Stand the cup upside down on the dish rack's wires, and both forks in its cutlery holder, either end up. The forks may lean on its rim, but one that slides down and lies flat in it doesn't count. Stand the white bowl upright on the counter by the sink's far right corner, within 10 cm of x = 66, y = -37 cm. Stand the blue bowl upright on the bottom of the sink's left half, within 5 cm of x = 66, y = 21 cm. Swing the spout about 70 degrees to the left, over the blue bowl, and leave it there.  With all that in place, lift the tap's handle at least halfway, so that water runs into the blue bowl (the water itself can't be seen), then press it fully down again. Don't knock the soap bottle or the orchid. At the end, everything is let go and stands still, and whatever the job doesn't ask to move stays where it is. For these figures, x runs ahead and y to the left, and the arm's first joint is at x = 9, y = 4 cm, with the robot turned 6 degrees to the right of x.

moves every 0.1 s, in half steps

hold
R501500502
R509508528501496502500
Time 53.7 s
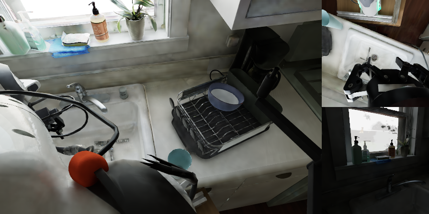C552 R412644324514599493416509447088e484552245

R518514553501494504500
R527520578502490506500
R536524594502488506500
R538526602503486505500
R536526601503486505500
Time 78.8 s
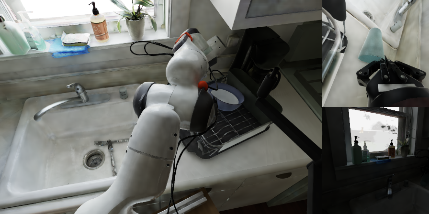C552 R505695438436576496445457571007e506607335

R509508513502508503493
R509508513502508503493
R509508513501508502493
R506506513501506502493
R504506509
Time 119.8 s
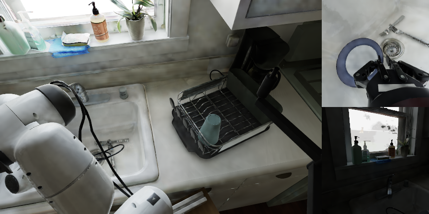C552 R392743358521577560582519446026e427588307

R500456507496500498500
R501438504487498494500
R502424503479498490500
R497434507467496486500
R491450508457492483500
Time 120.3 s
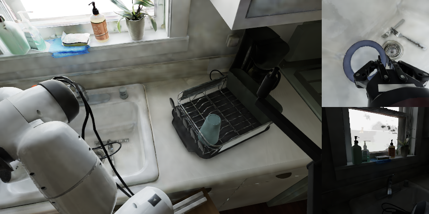C552 R389736360524582552584510446026e431584308

R486468512452490482500
R480480513447490482500
R482496509454490485500
R487510506461492485500
R494518499472494487500
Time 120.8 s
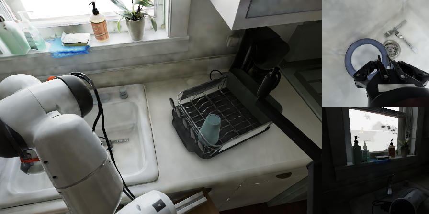C552 R386733364529590532586490451026e436585313

R499522491481496489500
R501522490486498493500
R502518489488500493500
R503512491490500492500
R504510492490500492500
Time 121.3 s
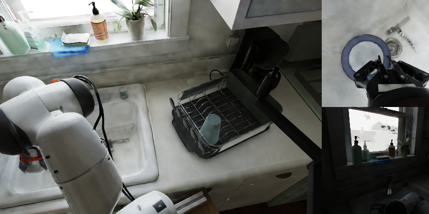C552 R385738363530591528587486453026e435589316

R506510494489500495500
R507504493491500494500
R507500493492500496500
R507496493492500496500
R507494493492500496500
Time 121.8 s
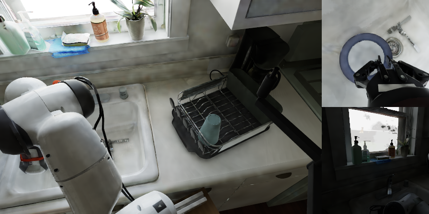C552 R384740363531591527587485453026e435590317

R507494493492500496500
R508494490492502496500
R507494493495502496500
R504496495
R503496498
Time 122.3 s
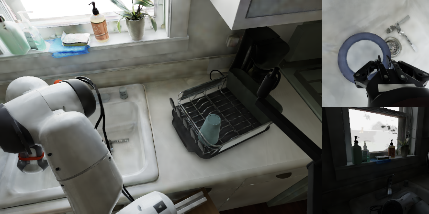C552 R385739362532592524586482453026e435591317

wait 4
R501504502
R499510503
R498520504
R499528506
R497530507
R497530507
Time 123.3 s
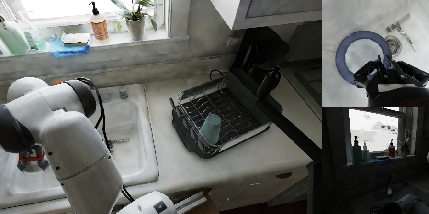C552 R385741362533592523586481453026e435592318

R498530508
R497528509
R497528509
R497528509
R496524508
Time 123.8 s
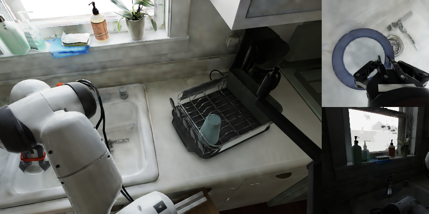C552 R385745362533592521586480453026e434595319

R496518508
R496514508
R496512508
R496510508
R496510508
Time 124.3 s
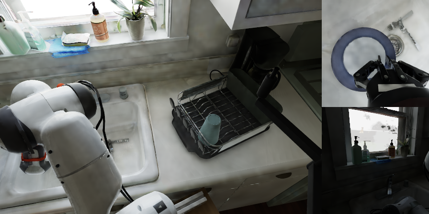C552 R385746362534592522586480453026e434595319

R496510508
R496508505
R495504503
R496502501
hold
